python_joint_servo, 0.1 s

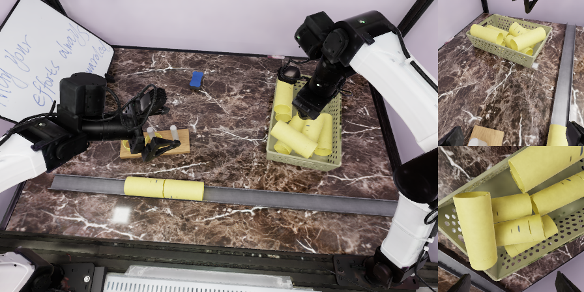R joints 29 119 123 -89 9 -23, 385 -251 196, 14 -10 -98, 72 -67 17, 73. L joints -31 84 59 -9 36 22, 309 103 221, 27 -84 -46, -95 -31 1, 90. Camera 0 5 724, 45 -3 -89, -2 -100 2
right.servo_j([0.509, 2.076, 2.139, -1.546, 0.166, -0.404])
right.gripper.move(0.073)
left.servo_j([-0.534, 1.474, 1.030, -0.157, 0.630, 0.383])
left.gripper.move(0.090)

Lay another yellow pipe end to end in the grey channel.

right.servo_j([0.500, 2.073, 2.135, -1.539, 0.125, -0.427])
right.gripper.move(0.074)
